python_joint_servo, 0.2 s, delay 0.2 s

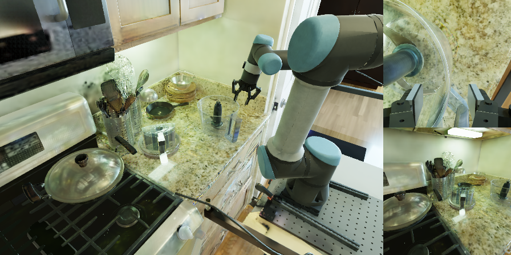R joints -228 -99 124 -120 -79 19, 406 -179 183, 18 8 -98, -90 -38 -20, 42. Camera -47 757 755, 51 -63 -59, -78 -63 0
arm.servo_j([-3.979, -1.723, 2.172, -2.086, -1.376, 0.339])
arm.gripper.move(0.042)

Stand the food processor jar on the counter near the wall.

arm.servo_j([-3.972, -1.682, 2.222, -2.176, -1.378, 0.348])
